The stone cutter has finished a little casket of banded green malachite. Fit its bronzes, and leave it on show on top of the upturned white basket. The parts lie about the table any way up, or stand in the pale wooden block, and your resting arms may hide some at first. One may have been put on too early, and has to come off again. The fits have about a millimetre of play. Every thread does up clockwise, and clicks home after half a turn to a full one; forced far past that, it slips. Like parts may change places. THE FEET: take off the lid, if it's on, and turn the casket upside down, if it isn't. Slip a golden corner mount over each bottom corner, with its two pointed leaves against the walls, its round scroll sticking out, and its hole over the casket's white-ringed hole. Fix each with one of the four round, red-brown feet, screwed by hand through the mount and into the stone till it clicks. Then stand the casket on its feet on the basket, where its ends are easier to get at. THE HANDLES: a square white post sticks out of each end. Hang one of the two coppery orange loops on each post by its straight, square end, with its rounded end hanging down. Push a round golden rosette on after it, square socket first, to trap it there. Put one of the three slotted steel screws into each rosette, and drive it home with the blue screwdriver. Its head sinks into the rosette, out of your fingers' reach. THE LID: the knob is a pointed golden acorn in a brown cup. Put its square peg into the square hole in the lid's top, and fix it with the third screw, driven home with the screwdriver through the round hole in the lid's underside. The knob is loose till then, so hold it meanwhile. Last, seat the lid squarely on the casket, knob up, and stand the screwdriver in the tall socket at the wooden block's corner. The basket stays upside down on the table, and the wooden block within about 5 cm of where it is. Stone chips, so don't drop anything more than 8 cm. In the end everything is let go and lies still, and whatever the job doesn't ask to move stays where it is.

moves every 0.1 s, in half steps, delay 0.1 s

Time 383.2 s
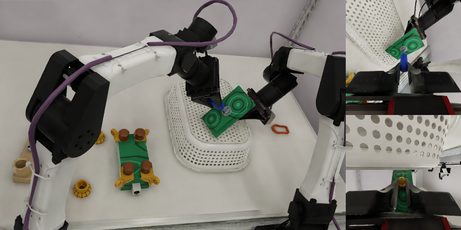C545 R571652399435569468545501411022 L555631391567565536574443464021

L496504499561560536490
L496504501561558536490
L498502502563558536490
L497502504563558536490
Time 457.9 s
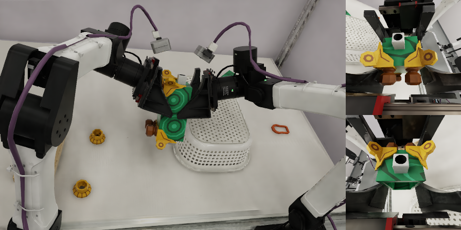C545 R526633382404522485498549587074 L524631381596525488501453412090

R501488504 L432488497491498503500
R501494504 L446500506489498504500
R527510498497502491490 L458516499485486518500
R552526492495502481490 L458520497483474530500
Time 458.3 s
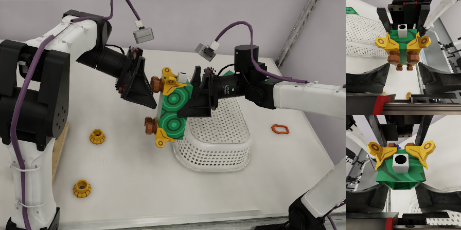C545 R526632383403521485497547588074 L514627384596526492505455411090

R576512496510504459490 L424514470482448552500
R591494500526506439490 L391500447485424571500
R584464509543500432490 L364484424489410583500
R581448511552494429490 L353480418492404590500
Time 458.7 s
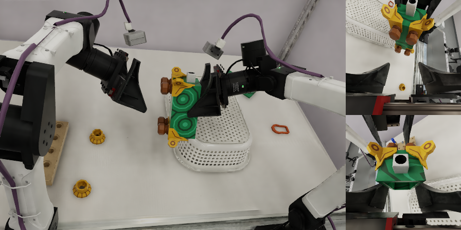C545 R534629385407536491506538592074 L504627378588546509533454418090

R578472508548484427490 L351490420488402587500
R578500506543478422490 L345508417480400586500
R570530505533470416490 L358514423478408576500
R567550509528466411490 L374506428483418568500
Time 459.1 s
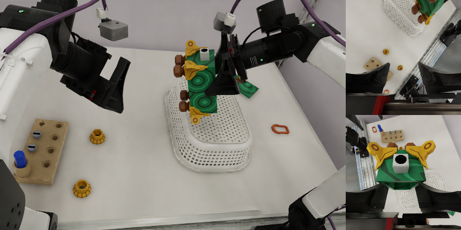C545 R542614390419559505508502600074 L485618367555571545577479439090

R569554515528466409490 L415496450492444549500
R570544517532466412490 L450488470499466532500
R570534517534466412490 L468494485499478520500
R568526519536464414490 L479500495498486514500
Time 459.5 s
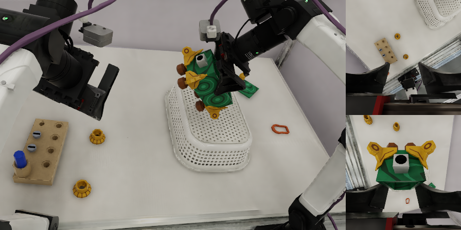C545 R547616395446583510488480597074 L475617359527580554592496460090

R566528520534460414490 L484504500496490510500
R565534522530458412490 L488502500497492508500
R565540524526454411490 L490502502497492508500
R565542526522452408490 L490502502499492508500
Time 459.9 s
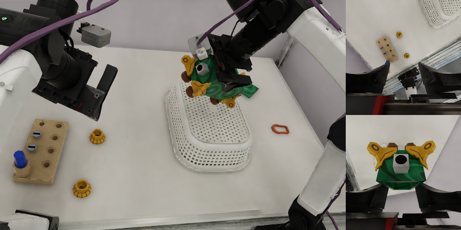C545 R551617398469593519463470588074 L474617359525581553592497462090

R563546526518450410490 L491502503499494506500
R561544526516448409490 L493504503
R556550519511454417490 L496504501
R553562512504462422490
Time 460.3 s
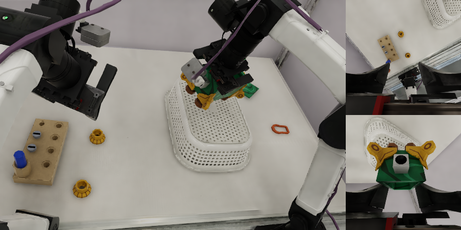C545 R554620402490596526436474573074 L473617359521582554593500464090

R550580502492474432490
R543590499485484443490
R541580498485492453490
R541566496486496457490
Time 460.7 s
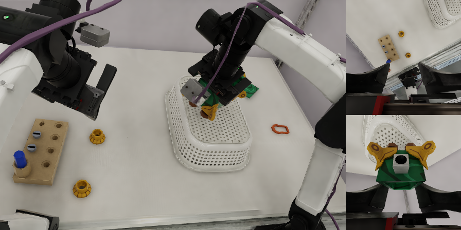C545 R555629401503598522427487567074 L473617359521582554594500465090

R541546494490496462490
R543534495491498464490
R544528493493498465490
R546528493493498465490
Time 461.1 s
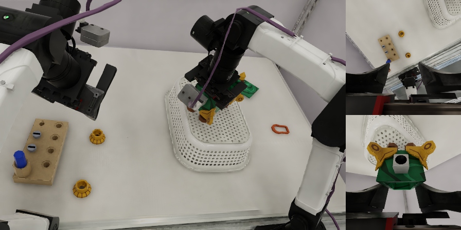C545 R555631402503598521426488566074 L473617359521582554594500465090

R546530491491498464490
R546530491491498464490
R544526491493498465490
R542516490494498471490
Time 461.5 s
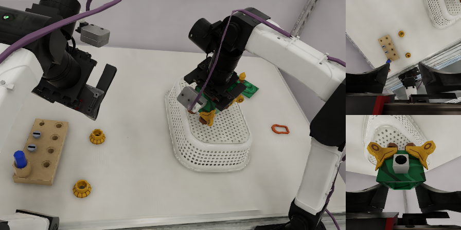C545 R556634402507598520425492566074 L473617359521582554594500465090

R536502489497498477490
R526492490498498486490
R517492493500500490490
R509492493
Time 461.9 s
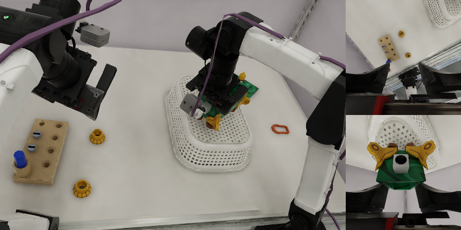C545 R560636402517597519425501566074 L473617359521582554594500465090

R503494496
R500496498
R498496502
R498496502
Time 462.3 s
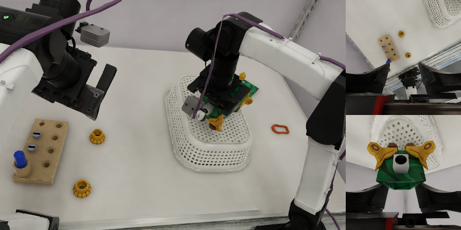C545 R561635401519596518424503565074 L473617359521582554594500465090

R498496502
R498496502
R496496501
R498496502
R497496504
R498496502
R498496502
R495504505503502505490
R493514507505504507490
R495522505505506505490
R500530502503506505490
R504532499
R507526497
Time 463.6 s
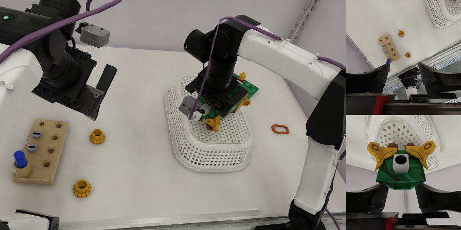C545 R560639401519596519426501567074 L473617359520582554594500465090

R507520495500502500490
R507516495
R509510493
R509508495
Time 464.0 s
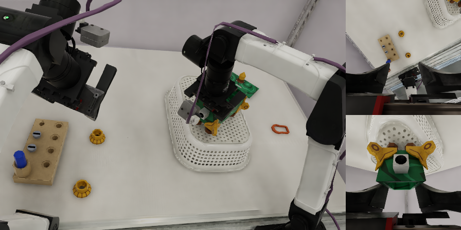C545 R560641401519596518426502567074 L473617359520582554594500465090

R509504495
R507504495
R507504495
R507504495
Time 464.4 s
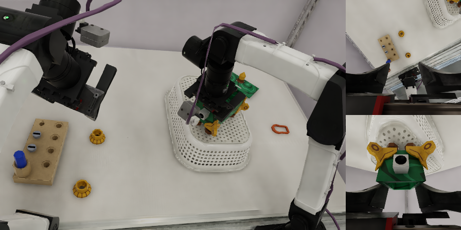C545 R560641401519596519426501567074 L473617359520582554594500465090

R507504495
R507502495
R505502497
R505502497
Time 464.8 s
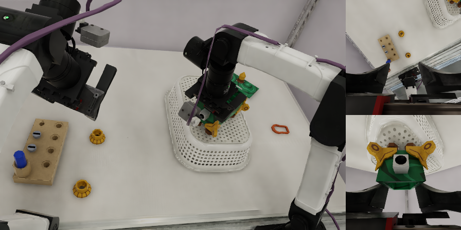C545 R561641401518596519426500568074 L473617359521582554594500465090

R504502499
R504502499
R504502499
R502502498
hold
R500502498500500500518
R500502500500500500518
R500502500500500500517
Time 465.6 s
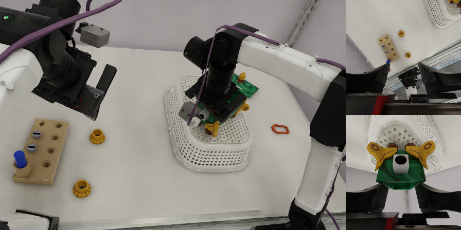C545 R561641401518596520426500568081 L473617359521582554594500465090

R498506498
R495512495
R495512495494498501500
R495512495494498501500
R495512495494500501500 L489512492494500501500
R495512495 L478524486490500500500
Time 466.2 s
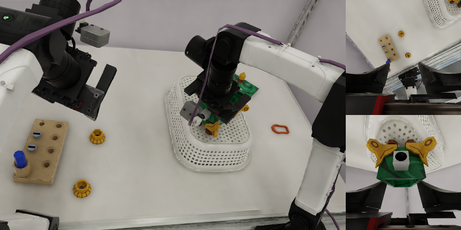C545 R561640401518596521426499568090 L473617359521582554594499465090

R502504490492500497500 L444554471479492503500
R506496485493500493500 L413580458473482506500
R505474481493500493500 L387600446465474507500
R501454480495502493500 L378606440462472508500
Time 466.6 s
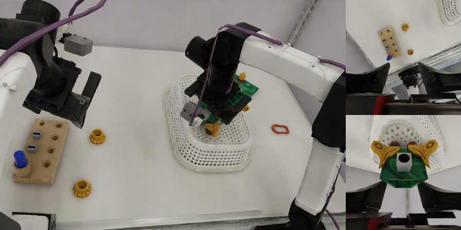C545 R562640399520596518426502568090 L461628355514588546597497477090

R490438486 L373606442462470508500
R486434486500500498500 L371608443460470510500
R483452489502502500500 L369610447460468510500
R485468494502502502500 L360610452460466512500
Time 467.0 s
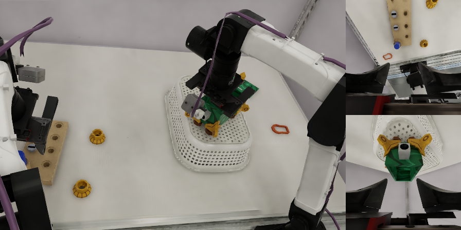C545 R560631398519596519426501567091 L442645345504596528600495500090

R491484495502516510500 L358610450462464512500
R495490495505528519500 L358608450462464512500
R510490489507554533500 L387602456468472509500
R527484484509574544500 L416594467475480506500
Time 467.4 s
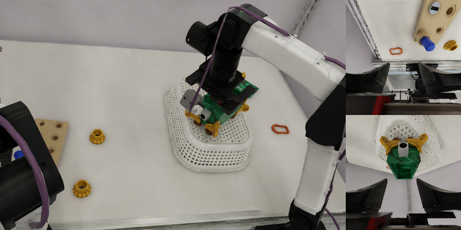C545 R560630397517597517431500572091 L425661338500599510598498521090

R544474480512588554500 L459570475484492501500
R554464480515596559500 L487550480488498498500
R551464482517598561500 L497526483492500499500
R547468481515598561500 L498512486494500499500
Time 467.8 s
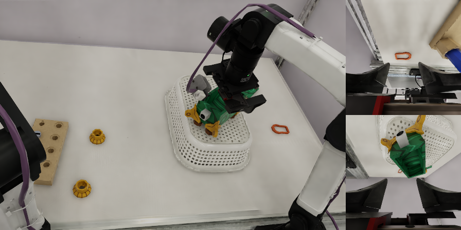C545 R570627392503598517471485594091 L419672335501600503596499527090

R545474485513596559500 L498506488494500499500
R542474488513596559500 L498504488494500499500
R542474488513596559500 L500504486492502497500
R542472490515596559500 L500504484492502497500
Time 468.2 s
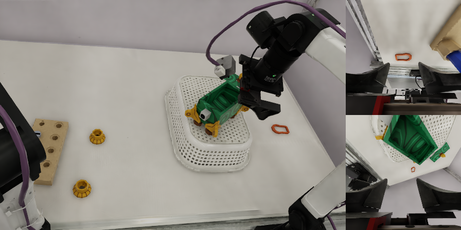C545 R580625388491597522515479597091 L419673336500600504596499527090

R542470490515594561500 L502504486492502497500
R542470492517592559500 L502502488494500497500
R543468495517590559500 L504500490
R545470497517590557500 L505498493
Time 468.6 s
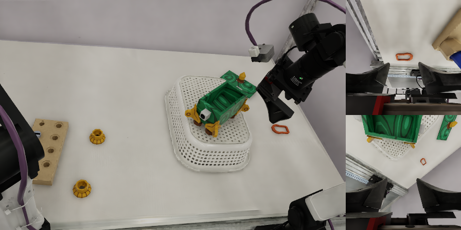C545 R591622384482592534562484577091 L418673335500600502596499527090

R542470503516580551500 L505498497
R540472506515570545500 L505498497
R526478512515548531500 L504498499
R520482517515532521500
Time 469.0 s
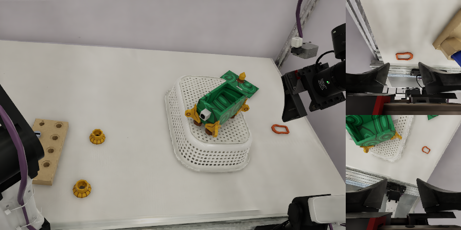C545 R601619380481587546590497544091 L418673334501600501596499527090

R505486521512516512500
R498486524513508508500
R496486526513504506500
R496486526513502506500
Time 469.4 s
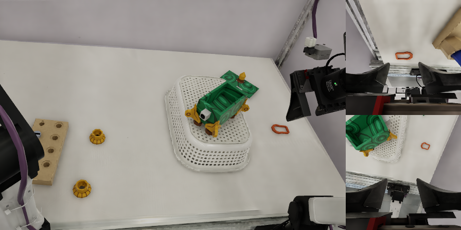C545 R603619379481585548594501535091 L418673334501600501596499527090

R496484526514502504500
R496484528514502504500
R496486524512502504500
R497488518510502502500
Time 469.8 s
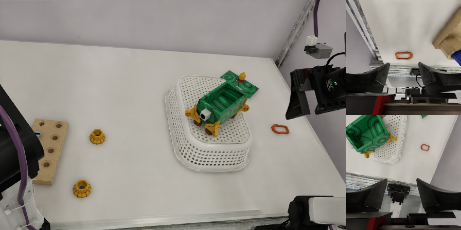C545 R602618381480584551594501534091 L419673334501600501596499527090

R498492512
R499496506
hold
hold
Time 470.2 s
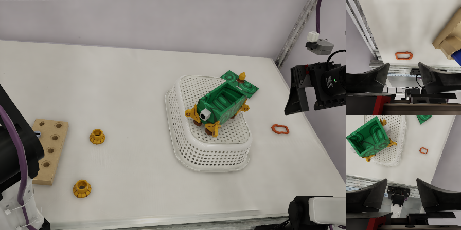C545 R602617382480582554594501533091 L419673334501600501596499527090

hold
R503500496
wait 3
L496510499501500504500
L492520497503498507500
L494532497501498506500
L494540497
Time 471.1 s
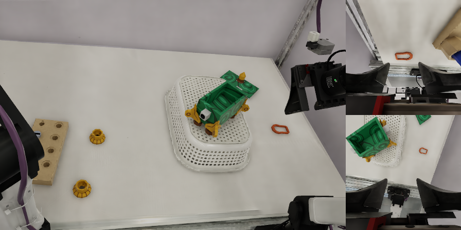C545 R602617382480582554594501533091 L419674333501600500596499527090

L492538499
L494538501502498502500
L496532497
L499528496498498500500
